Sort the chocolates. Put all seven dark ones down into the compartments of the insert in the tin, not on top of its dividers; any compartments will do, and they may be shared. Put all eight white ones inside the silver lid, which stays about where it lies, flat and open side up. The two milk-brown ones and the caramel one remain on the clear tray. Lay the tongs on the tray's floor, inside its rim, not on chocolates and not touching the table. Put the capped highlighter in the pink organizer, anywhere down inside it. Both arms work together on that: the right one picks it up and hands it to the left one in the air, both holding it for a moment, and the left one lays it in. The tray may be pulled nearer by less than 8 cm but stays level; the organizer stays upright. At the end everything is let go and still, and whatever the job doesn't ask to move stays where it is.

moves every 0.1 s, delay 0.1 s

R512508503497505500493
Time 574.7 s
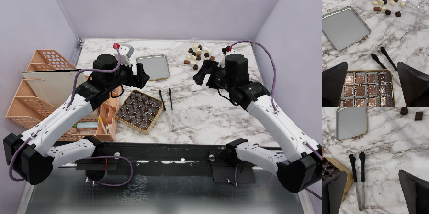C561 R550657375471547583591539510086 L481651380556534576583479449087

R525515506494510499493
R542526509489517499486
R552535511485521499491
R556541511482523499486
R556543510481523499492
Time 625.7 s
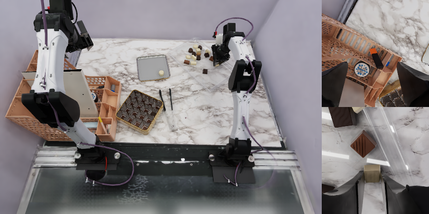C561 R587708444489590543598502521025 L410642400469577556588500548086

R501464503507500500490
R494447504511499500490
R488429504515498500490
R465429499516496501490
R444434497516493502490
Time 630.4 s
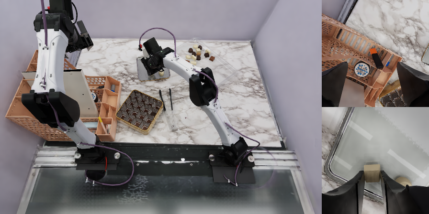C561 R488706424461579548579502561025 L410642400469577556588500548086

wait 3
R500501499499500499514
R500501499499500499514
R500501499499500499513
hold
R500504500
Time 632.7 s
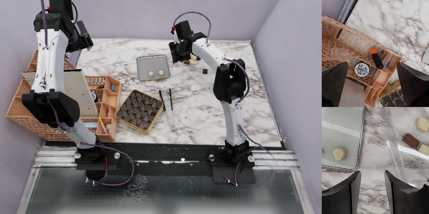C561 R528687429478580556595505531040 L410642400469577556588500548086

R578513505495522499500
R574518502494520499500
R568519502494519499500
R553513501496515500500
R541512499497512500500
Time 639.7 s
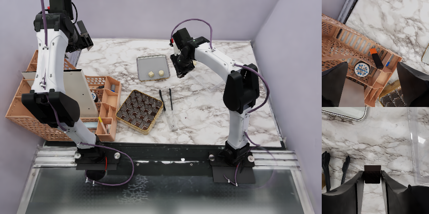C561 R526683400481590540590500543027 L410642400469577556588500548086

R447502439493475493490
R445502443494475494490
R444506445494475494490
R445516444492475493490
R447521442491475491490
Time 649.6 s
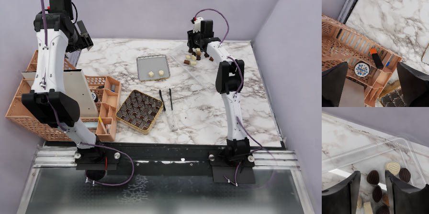C561 R549695474468548582594501535040 L410642400469577556588500548086

R501546496492500499500
R501546496492500499500
R501543496493500499500
R501538497493500499500
R501535497494500499500
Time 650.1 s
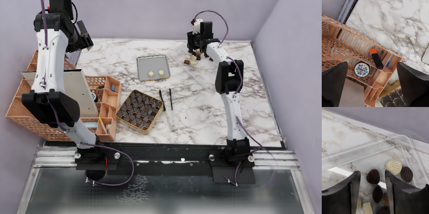C561 R549697473469549581594501535040 L410642400469577556588500548086

R501535497494500499500
R501534497494500499500
R501532497495500499500
R501521498496500500500
R500506499
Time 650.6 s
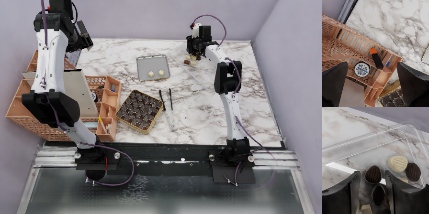C561 R549706472469553579594502535040 L410642400469577556588500548086

R500495500
R500495500
R501495500
R501495500
R500495500
R500495500
R500495500
R500495500
R500495500
R500496500
R500496500501500500460
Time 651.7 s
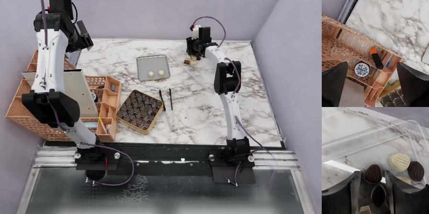C561 R549707472469554578593503535040 L410642400469577556588500548086

R500496500501500500460
R500496500501500500471
R500496500501500500471
R500496500501500500471
R500480502503500500490
R499464503506500501490
R497448500508499501490
R494434497510498501490
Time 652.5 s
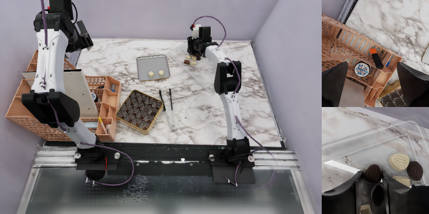C561 R550705472469553579593503535030 L410642400469577556588500548086

R485444484507496500490
R478461473504494498490
R469483461499492496490
R459495455497489495490
R451497449496487493490
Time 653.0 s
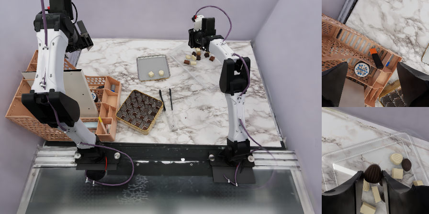C561 R546687464466550579592502538030 L410642400469577556588500548086

R450494444497487492490
R452491439496487492490
R453490435496487491490
R455493434495487491490
R456499433493487490490
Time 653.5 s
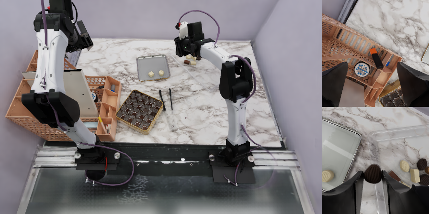C561 R526683442456557569584501554030 L410642400469577556588500548086

R457506431492487489490
R459510431491487488490
R460514429491487487490
R460513429491488487490
R461515429491488488490
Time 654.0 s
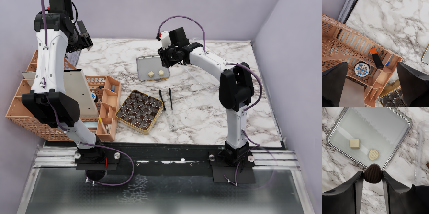C561 R506680417449566555573499569030 L410642400469577556588500548086

R462516428491488488490
R463517428491489488490
R464518429490490488490
R464516430490490488490
R462513432491490489490
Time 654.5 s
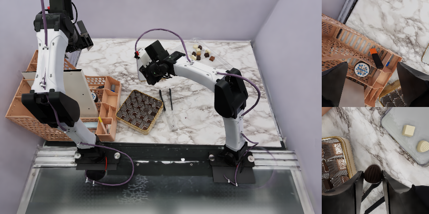C561 R487682390448577537558500581030 L410642400469577556588500548086

R462516440493492490490
R465528445492493489490
R480544463493496489490
R492551481495499490490
R501545496497502492490
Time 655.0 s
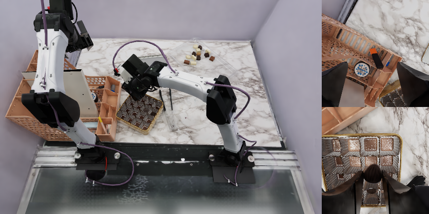C561 R472683368448582524546503589030 L410642400469577556588500548086

R503541502498502494490
R500534504499502496490
R499530504500502496490
R499527504500502496490
R500525504500502496490
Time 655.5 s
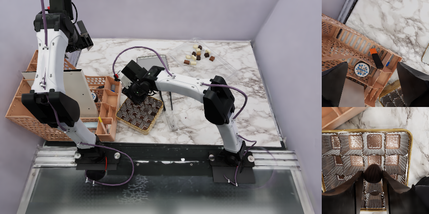C561 R472688366450583523546504589030 L410642400469577556588500548086

R500526504500501496490
R501526503500501495490
R501524503499501495490
R502516502499501496490
R501505501
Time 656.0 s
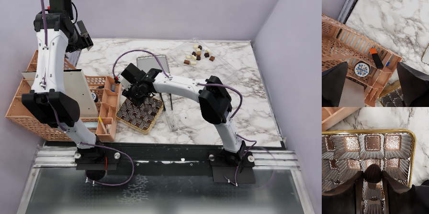C561 R472694367453585523547503588030 L410642400469577556588500548086

R500496501
R499493500
R499493500
R499493500
R499494500
R499494500
R499494500
R499494500
R499494500
R499499501
R498503501501501501490
R498503501
R498503501
R499503502
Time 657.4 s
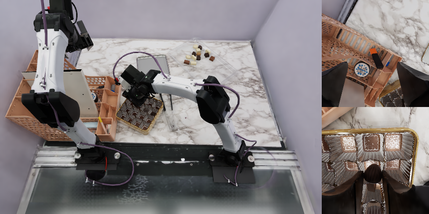C561 R472696367454586523548502588030 L410642400469577556588500548086

R500503502
R500504501
R501504500
R502504499500500500514
R502502499499500500509
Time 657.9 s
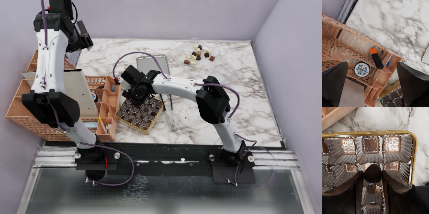C561 R472697368453585524549502587030 L410642400469577556588500548086

R501501499500500500508
hold
hold
hold
hold
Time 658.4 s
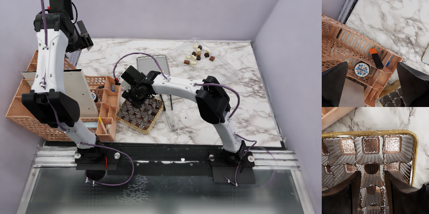C561 R472697368453585524549502587038 L410642400469577556588500548086

R501482500501500503500
R501465501503500506500
R508452513506503510500
R516444524508507512500
R533461543508513510500
R542480560508518507500
R548498569507521505505
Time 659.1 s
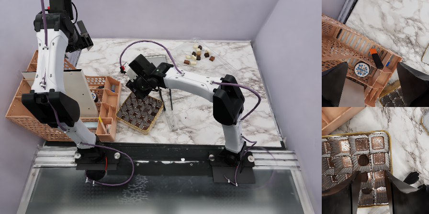C561 R479681374446577534555501584038 L410642400469577556588500548086

R549507571506522504505
R547505570507521504506
R545498569509520506500
R543494571510520507500
R544495571510520506500
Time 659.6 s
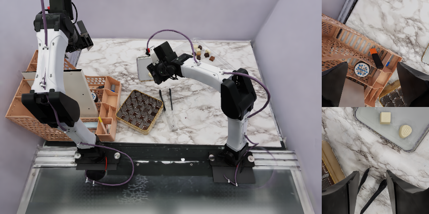C561 R502684399457573553577499564044 L410642400469577556588500548086

R545498571510521506500
R545503572509521505500
R544510574508521505500
R544514575507521504500
R544513577508521505500
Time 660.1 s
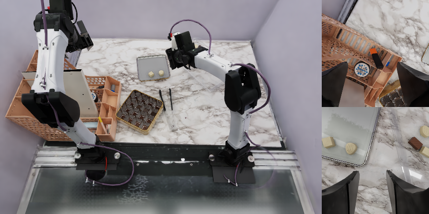C561 R523684423471566569591498540044 L410642400469577556588500548086

R545508578509522505500
R545506577510521506500
R545507576510521505500
R542510569509520505500
R540511565508519504500
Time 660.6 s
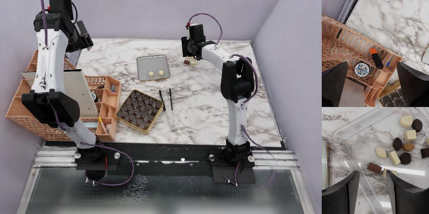C561 R544688448488559580599501514044 L410642400469577556588500548086

R535512557507517504500
R532511552506515503500
R528512542504513502500
R525513535502512502500
R520516524500509501500
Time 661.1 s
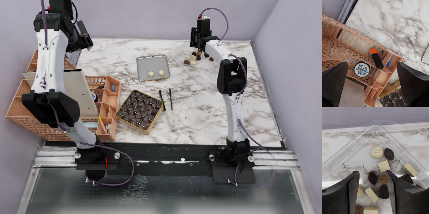C561 R557689468502550587600505494044 L410642400469577556588500548086

R515517517499507500500
R509518508498505499500
R505516505497503499500
R502514503498502499500
R501513503
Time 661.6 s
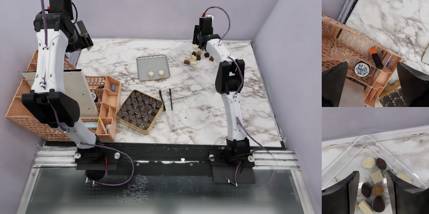C561 R562690472508549587599506488044 L410642400469577556588500548086

R501514502
R501514502
R501513502
R500511502
R500503502
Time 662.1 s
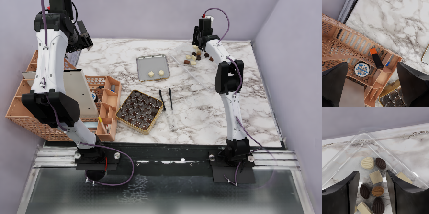C561 R562693473509550586599505487044 L410642400469577556588500548086

R500496501
R500492502
R500493501
R499494500
R500495500
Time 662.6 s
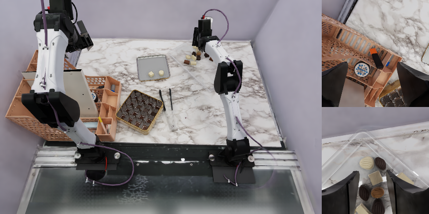C561 R562694473509551586599505486044 L410642400469577556588500548086

R500497500
R500497500
R500497500
R500497500
R501510499498500500500
R502522498496500500500
R502532498494500499500
R502540497493500499500
R502544496492500499500
R502542495492500499500
R502532496494500499500
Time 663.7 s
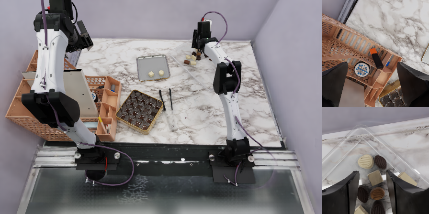C561 R562700473510553584599504486044 L410642400469577556588500548086

R502523497496500499500
R502518498497500500500
R502517498497500500500
R502517498497500500500
R502517498497500500500
R501517498497500500500
R501515498
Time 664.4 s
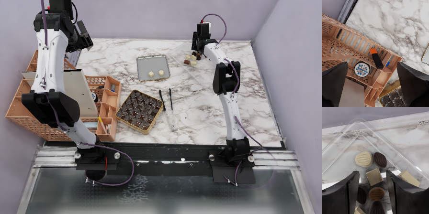C561 R563703472510555583599503486044 L410642400469577556588500548086

R500510498
R500504499
hold
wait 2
R499498499
hold
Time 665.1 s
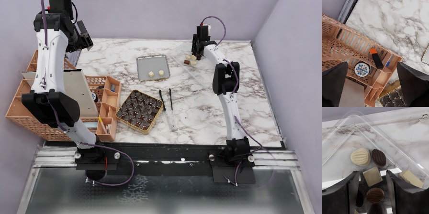C561 R563707472510557582599503486044 L410642400469577556588500548086

R499498500
R499496501
R499496501
R499496501
R499496501501499500460
R499496500501499500460
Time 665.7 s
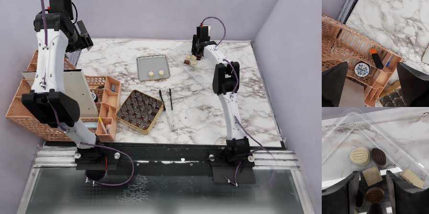C561 R563707472510557582599503486038 L410642400469577556588500548086

R499496500500500500468
R500496500500500500471
R500496500500500500471
R500496499500500500471
R500480501503500500490
R500465502505500501490
R494447500508500501490
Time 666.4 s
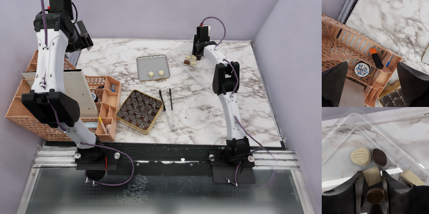C561 R563707472510557582599503486030 L410642400469577556588500548086

R488431499511500502490
R466436488510500502490
R448449478507501502490
R428471469504501502490
R417487465502500501490
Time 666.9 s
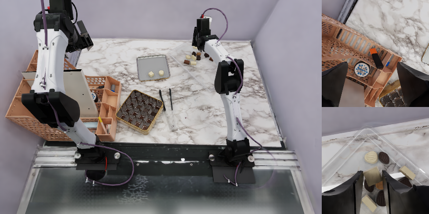C561 R556690469508551586599506487030 L410642400469577556588500548086

R420499463500502501490
R431501464500504501490
R440502466500506501490
R443506466500507501490
R443510466500507500490
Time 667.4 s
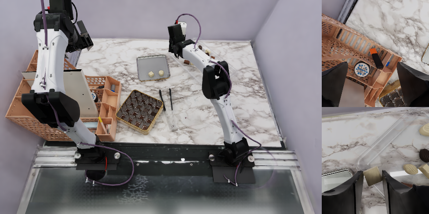C561 R522691455503553585599508492030 L410642400469577556588500548086

R441514467500507500490
R454525476499506499490
R471541481496506496490
R494549489494506494490
R506547495494507493490
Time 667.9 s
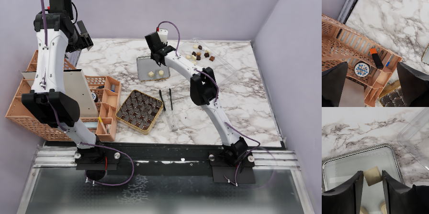C561 R499694444501553585599510492030 L410642400469577556588500548086

R511535500496506494490
R509525502498505495490
R508517503500505496490
R508512504501505497490
R507510504501504497490
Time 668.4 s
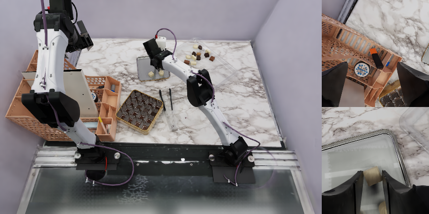C561 R500703442505558581599506490030 L410642400469577556588500548086

R507510504501504497490
R507510504501504497490
R507510504501504497490
R506509503501503497490
R505507502500503498490
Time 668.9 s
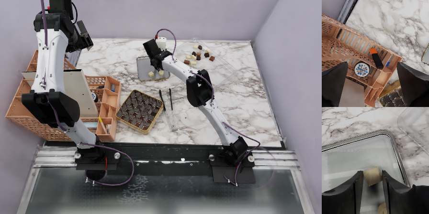C561 R501705443507557582599504488030 L410642400469577556588500548086

R503502501
R500498501
R500497500
R500498499
hold
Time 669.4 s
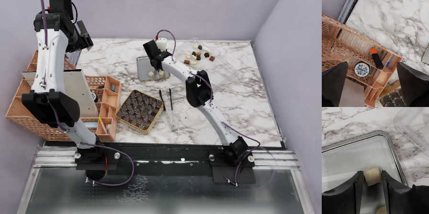C561 R502706443510557582599503486030 L410642400469577556588500548086

R500502498
R500502498
R500502499
R499502499
hold
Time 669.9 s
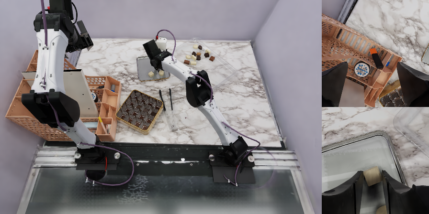C561 R502706443510557582599503486030 L410642400469577556588500548086

hold
R499501499500499500514
R499501500500499500514
R499501500500499500513
hold
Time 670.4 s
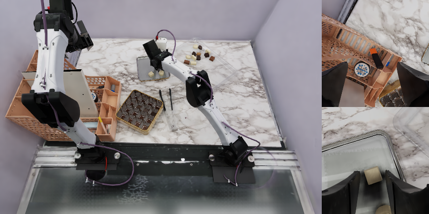C561 R502706443510557582599503486042 L410642400469577556588500548086

hold
hold
hold
R498481501503499502500
R497463502506499505500
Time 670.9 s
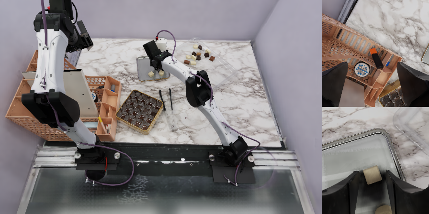C561 R502707443510557581599502486043 L410642400469577556588500548086

R498446503508498506500
R499428505510496507500
R503427507510492507500
R508435508509488506500
R516452507507483503500
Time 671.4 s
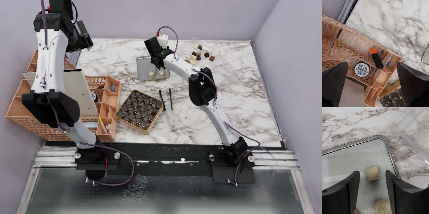C561 R503697442506555584599506489043 L410642400469577556588500548086

R519464508506480500500
R522470507505474499500
R522467507506469498500
R522463507507465498500
R522458508508463499500
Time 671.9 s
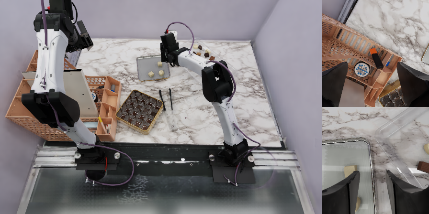C561 R516695443489557581599504511043 L410642400469577556588500548086

R521460507509462499500
R520467503508461498500
R519476500507460497500
R519481498506459497500
R520487495505459496500
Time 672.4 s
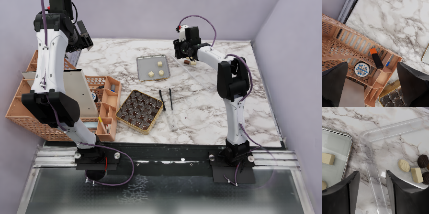C561 R530690447462556574589501545043 L410642400469577556588500548086

R521491492504459496500
R521494493504459496500
R519498495504458496500
R517509493502461496500
R516519487499463496500
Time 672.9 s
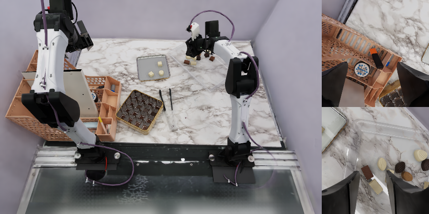C561 R543688450440556557565493576043 L410642400469577556588500548086

R511520482497468497500
R507513483497472499500
R501506483497478500500
R498501484497482502500
R495500484496487503500
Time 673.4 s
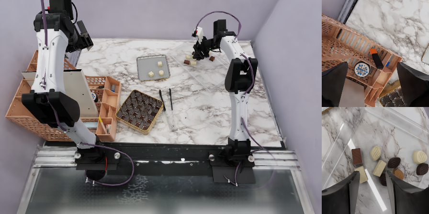C561 R551694451430561538540489591043 L410642400469577556588500548086

R493499486496491504500
R494499488497494504500
R494498490497495504500
R494498491498495504500
R494498491497496504500
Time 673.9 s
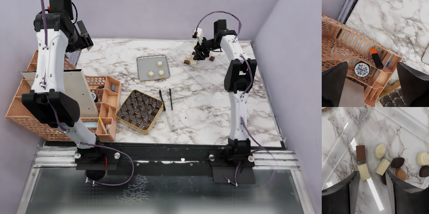C561 R550694449428562533534490593043 L410642400469577556588500548086

R495497493498497504500
R496497496499498503500
R498498499
hold
hold
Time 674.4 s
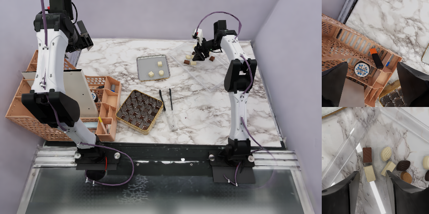C561 R549694447425560529531493595043 L410642400469577556588500548086

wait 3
R501508501499500499500
R501518501497500499500
R502525500495500499500
R502530497494500499500
R502529495493500499500
